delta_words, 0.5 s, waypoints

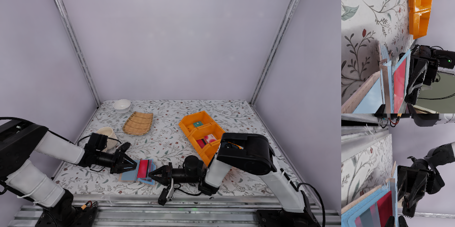R -88 601 315, -99 8 6, -8 -100 0, 3. L -171 595 356, 95 32 -5, 32 -95 0, 21. Camera 666, -1 64 77, 100 1 0

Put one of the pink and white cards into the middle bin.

R left 1 up 1 near 1 tipaway 0 close 3 L right 15 down 6 near 3 tipaway 0 open 1
